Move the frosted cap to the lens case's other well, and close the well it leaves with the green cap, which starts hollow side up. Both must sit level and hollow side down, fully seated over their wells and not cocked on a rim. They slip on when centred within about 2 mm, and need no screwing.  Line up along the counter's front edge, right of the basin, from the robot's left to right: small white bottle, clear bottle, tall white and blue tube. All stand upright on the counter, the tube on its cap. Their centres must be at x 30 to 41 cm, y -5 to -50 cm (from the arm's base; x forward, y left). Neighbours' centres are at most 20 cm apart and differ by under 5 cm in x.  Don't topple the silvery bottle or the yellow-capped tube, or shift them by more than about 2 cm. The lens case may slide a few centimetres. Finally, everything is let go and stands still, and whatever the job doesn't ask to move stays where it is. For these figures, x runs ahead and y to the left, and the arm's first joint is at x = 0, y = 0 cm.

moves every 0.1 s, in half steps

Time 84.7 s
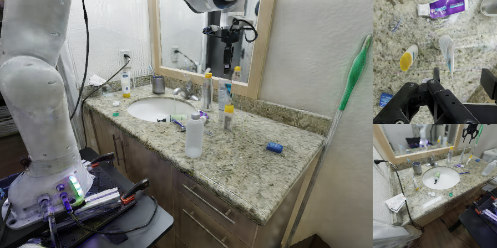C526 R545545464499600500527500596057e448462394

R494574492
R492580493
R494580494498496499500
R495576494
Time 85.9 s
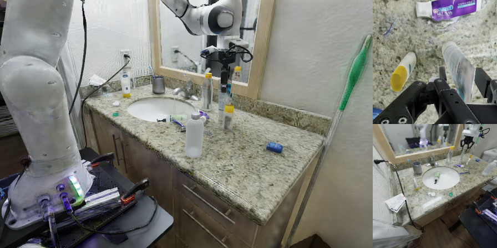C526 R543563463500600500525500597037e449463395

R500506500498500499460
R502506501498500499468
R502506499498500499478
R502504499498500499488
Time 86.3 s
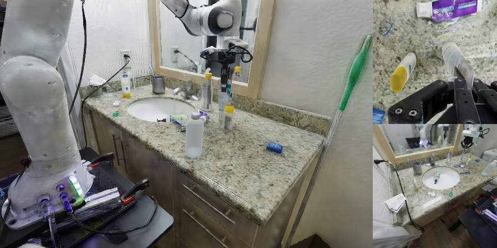C526 R543564463500600500525500597003e449464395

hold
hold
R502504499
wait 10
R502476501500504500497
R502450501
R502396501500510500498
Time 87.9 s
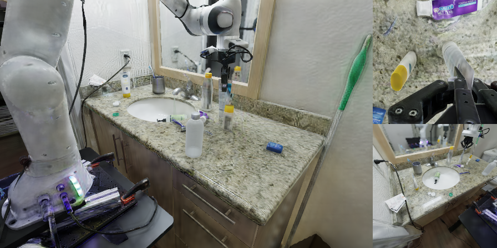C526 R544563463501600499525500597003e449463395

R500346500500516500497
R495304496499520502497
R489280495501522502497
R482280471501522502497
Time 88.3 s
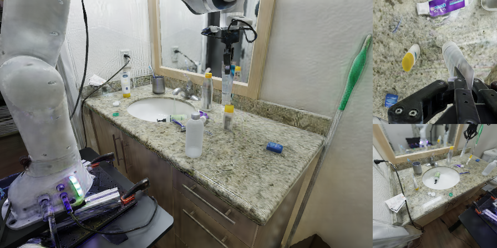C526 R545540463501600499534500594003e447461393

R480292450501522502497
R472352401499522502498
R467408362499522502497
R460476335501522502497
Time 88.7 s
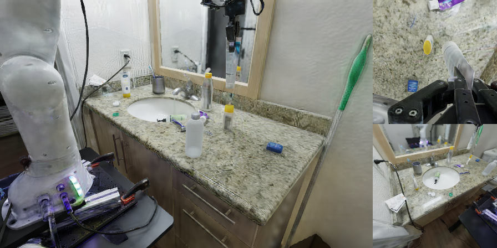C526 R546520450502600498544501590003e442457387

R450524322503522505497
R444554320503520503497
R441566325506520502497
R436568332506518500497
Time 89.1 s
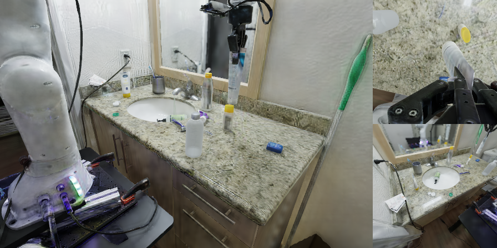C526 R544530424499600496555504583003e435451376

R437566336507518498498
R439564337507516498497
R440564340509516497497
R444566343509516497497
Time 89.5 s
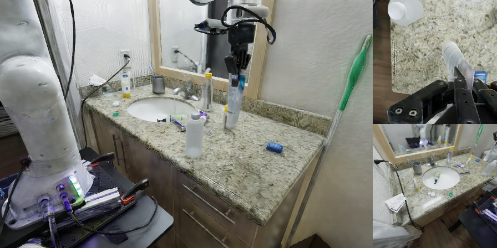C526 R540543398499600496564504576003e428448367

R447570346509516497497
R450574363507514496497
R455578382507512496497
R464566426507508496498
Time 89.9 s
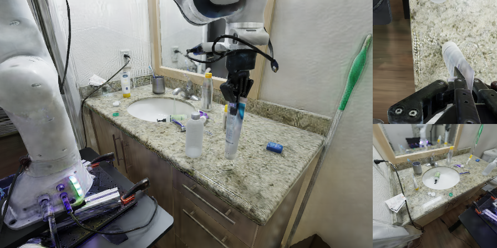C526 R535556376499600496572504569003e425448362

R471554464507504496497
R481534492507500496497
R488522505506498495497
R494508506505498497497
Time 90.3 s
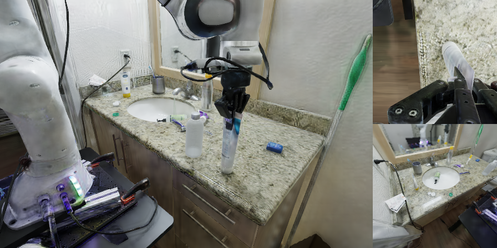C526 R533564372499600497573503568003e425448361

R496500505505498497497
R494498505505498497498
R494498505505498497497
R494498505505498497497
R494498505
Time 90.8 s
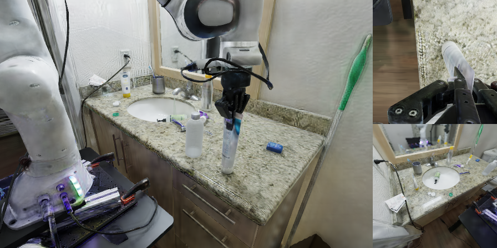C526 R533564373500600497573502568003e425448361

R493498504
R493498504
R493496504
R493496504
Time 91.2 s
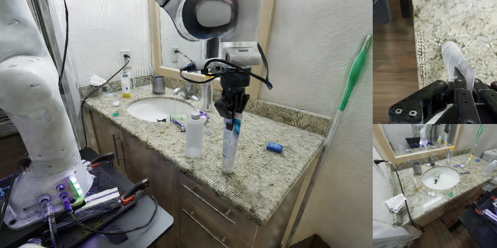C526 R533564373501600498573501569003e424448361

R494496505
R495496503
R498496501
hold
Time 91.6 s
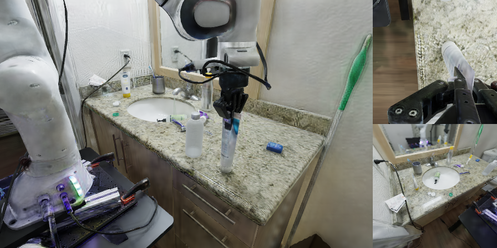C526 R532564373501600499572500569003e423447360

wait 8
R500500500
R500504500
R500504500499500502540
R500504500499500502540
R500504500499500502540
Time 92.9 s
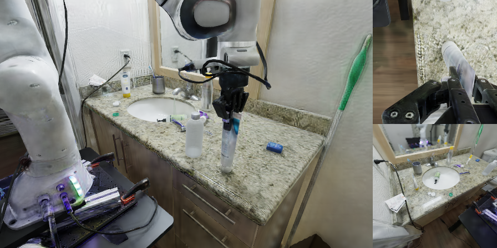C526 R532564373501600499573500569021e423447360

R500504500499500502540
R500504500499500502531
R500504500499500502521
R501504498499500502511
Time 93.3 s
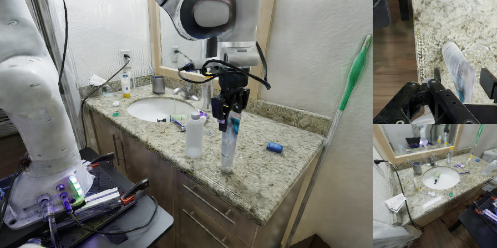C526 R532564373501600499573500569055e423447360

R502504499
R502502499
R504502499
R504502499
R504502499
R504504499
R502504499
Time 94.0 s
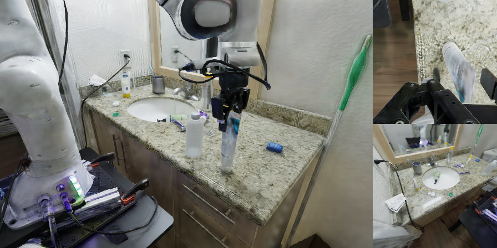C526 R532564373500600499573500569056e424448360

hold
R502500501
hold
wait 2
R498476499
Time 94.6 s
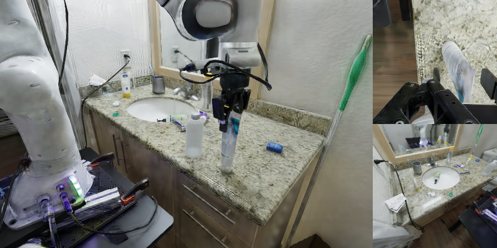C526 R532564373500600499573501569056e424448361

R498450499
R499404504
R497366510
R505386560501490498500
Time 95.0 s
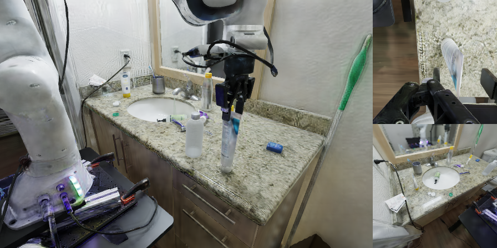C526 R534553374499600500572501569056e422447360

R513422608501480498500
R519474650499470498500
R525512671498466501500
R533532671498464501500
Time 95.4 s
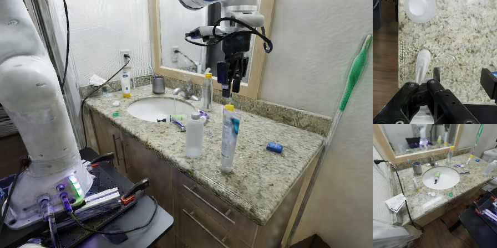C526 R535546395500600501562499579056e423448363

R543538668498464501500
R550538666498462501500
R554536665498462499500
R553540661499464498500
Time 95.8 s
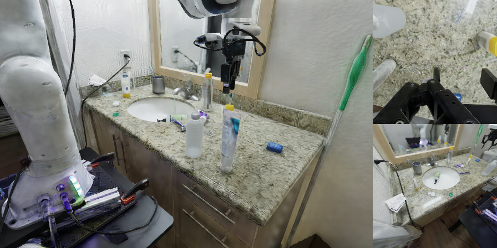C526 R539551419498600501545500589056e433451374

R553546654499468498500
R543556612499478498500
R536564574499488498500
R529548536
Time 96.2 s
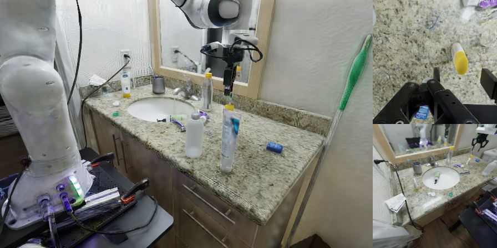C526 R543559436497600499535502594056e442456384

R523528515
R518506510
R515496507504500495500
R513492506504500495500
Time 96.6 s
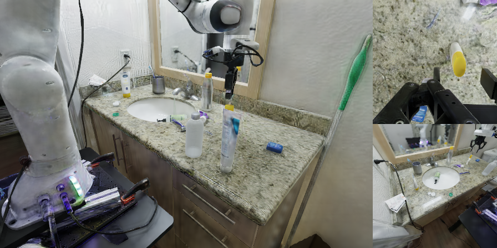C526 R544562437497600498534503594056e444457386

R511496505504500495500
R508498502
hold
hold
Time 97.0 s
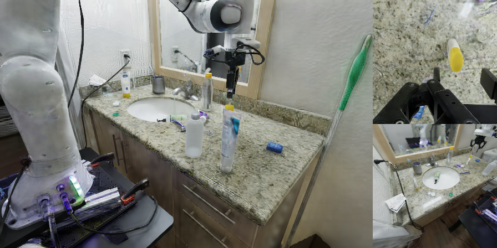C526 R546561437499600500534501594056e444457386

R496502501
R496502501
R494502500
R494502498
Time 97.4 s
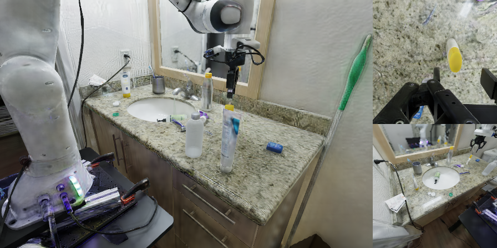C526 R546561438499600500534501594056e444457386

R497500497
R497500497
R496498499
R498496499
R498496499
R498496499
R498496499
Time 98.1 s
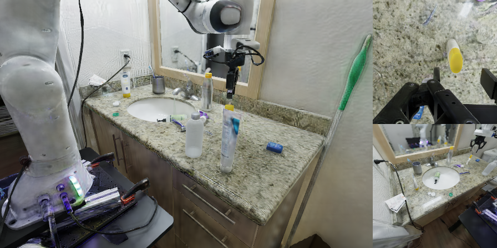C526 R545562437499600500534500594056e444457386

hold
hold
hold
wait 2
R498522499
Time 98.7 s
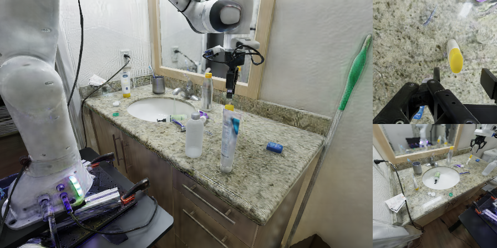C526 R545561437499600500534500594056e444457385

R498544499
R500564500498502499500
R501580502
R507584504
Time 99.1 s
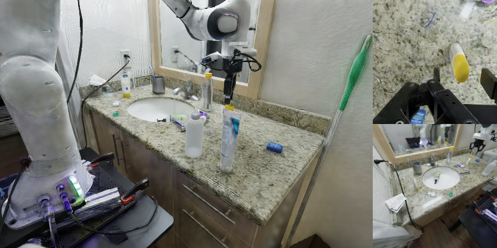C526 R544569437499600500534501594056e445458386

R508584507501504498500
R510566507
R511548505
R511528505
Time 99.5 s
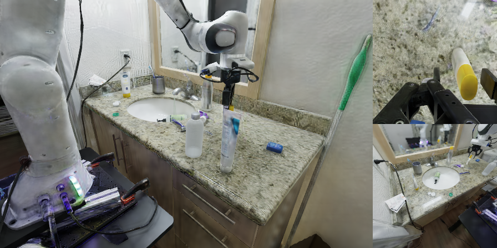C526 R543577437499600500535500594056e447459388

R513516506
R511510505500502500460
R511510505500500500460
R511510505500500500460
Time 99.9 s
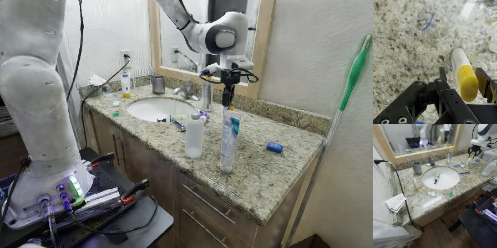C526 R543578437499600500535500594037e447460388

R511510505500500500460
R511508505498500499468
R511508505498500499478
R504482501498498499479
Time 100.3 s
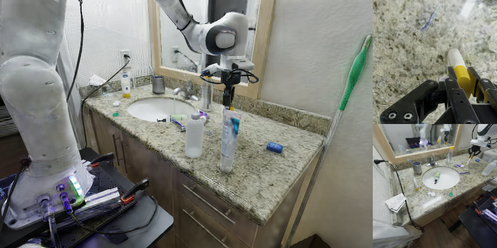C526 R544578437500600500535500594021e447460389

R496456499498498499479
R450436478498492499490
R402420458498486501490
R350418435498482501490
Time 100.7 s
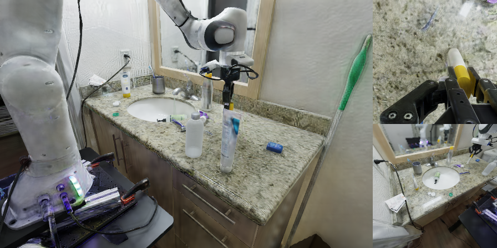C526 R541574437501600501532499595021e444457386

R314424418498480501490
R292436407498480501490
R283448402499478502490
R281466402500478500490
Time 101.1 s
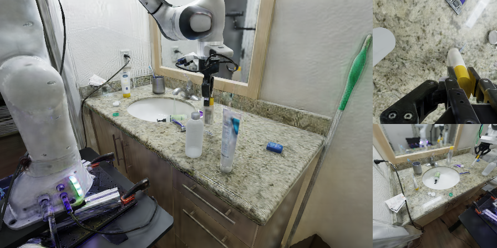C526 R518566427499600500524500597021e426449372

R284482405500478500490
R311520415501478498490
R338554428501480496490
R390566448501484496490
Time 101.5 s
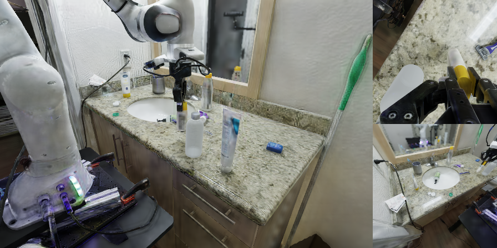C526 R494569417498600499516501599021e410447357

R433566467501486496490
R463550483501490496490
R482536490501492496490
R490522493499494496490
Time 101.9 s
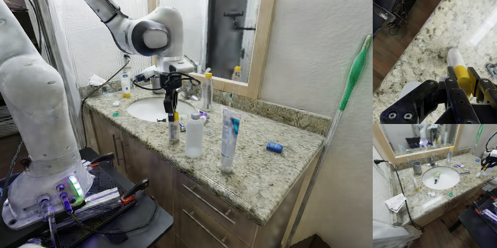C526 R488577414499600500512500599021e408447355

R494514494
R494508494
R494504494
R494502494
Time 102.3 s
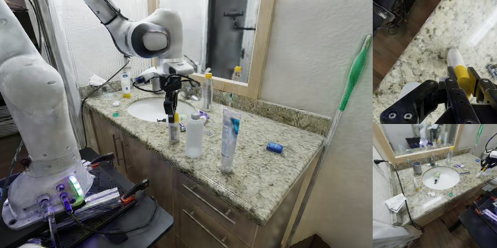C526 R488578414499600500512500599021e408447356

R494502494
R493502496
R492500498
R494500498
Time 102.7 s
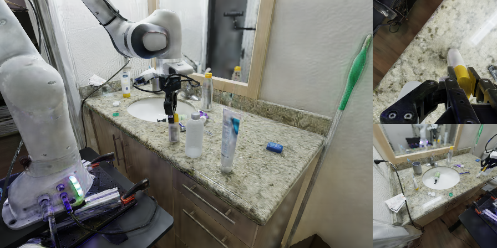C526 R488578414500600499510501600021e408447356

R495500496
R495500496
R494500498
R496500499
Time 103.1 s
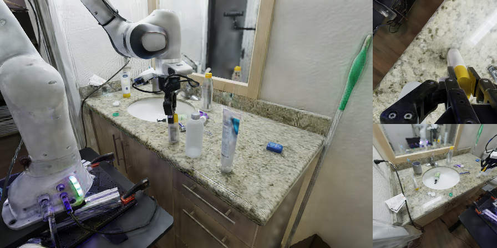C526 R488578414501600500510500600021e408447355

hold
hold
hold
hold
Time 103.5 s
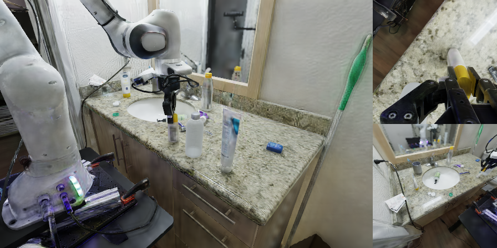C526 R487578414501600500510500599021e408447355

R500500500499502502537
R500500500499500502537
R500500500499500502537
R500498500499500502527
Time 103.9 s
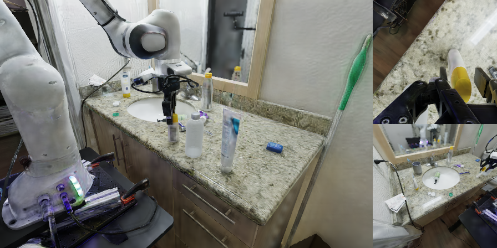C526 R487578414500600500511500599046e408447355

R502498501499500502517
R502498501499500502507
R502472501
R502444501
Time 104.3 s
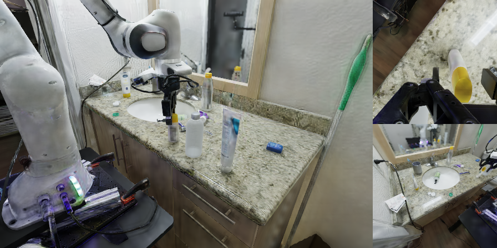C526 R487578413500600499511501599058e407447354

R475428526500498515500
R445418550501496525500
R405448584502494542500
R381480608502492555500
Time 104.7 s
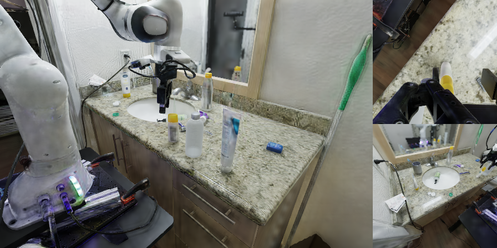C526 R478569420486599499510502599058e406447352

R369510621500490563500
R372530626499488566500
R377542630498488568500
R380548633500488569500
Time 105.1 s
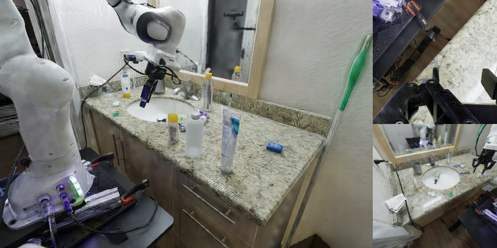C526 R456570436456590499506504600058e415447363

R379550635500488569495
R379550635502488570495
R379548637502488568495
R378550638504490568500
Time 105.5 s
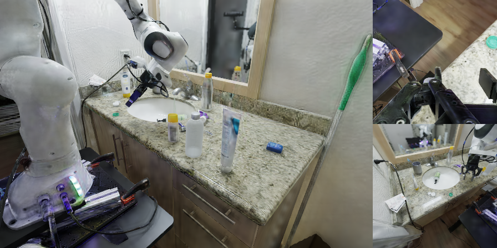C526 R436575453429570496500505600052e426451384

R381552635504492568500
R384558632507494567500
R415564606506496556500
R443568583506496544500
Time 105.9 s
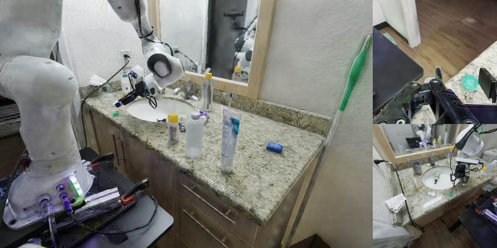C526 R418583468412546494495504600051e434461403

R475550555506498529500
R493528538505500518500
R502508528507502511500
R503496524506504506500
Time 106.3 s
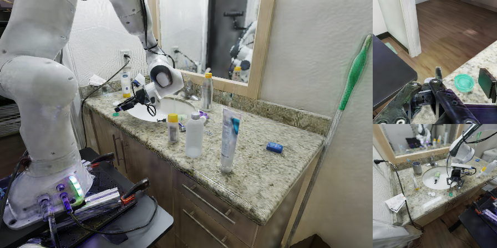C526 R416589472408540492493503600051e438469412

R502492520506504506500
R501494517506504506500
R500496513505504506500
R500500508
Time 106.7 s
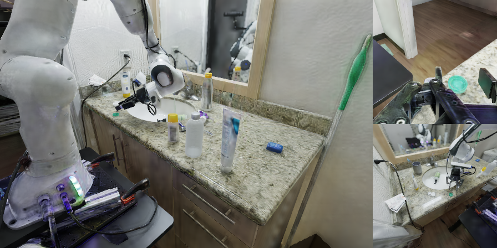C526 R416587474408538495495501600051e439469411

R499504504
R499506502
R498504501
hold
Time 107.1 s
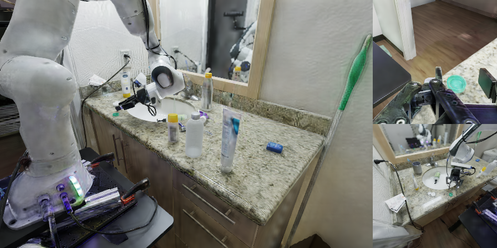C526 R416588474407537495495500600051e440469412

hold
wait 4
R492514498
R482528499
R473538498
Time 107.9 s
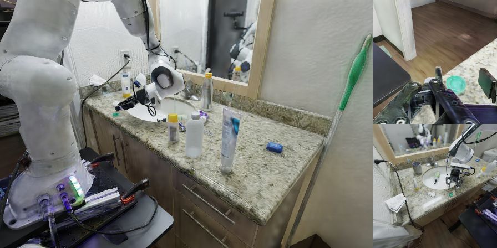C526 R415588474407536495495501600051e440470413

R469548499
R475548499
R482542499
R490534499502500494500
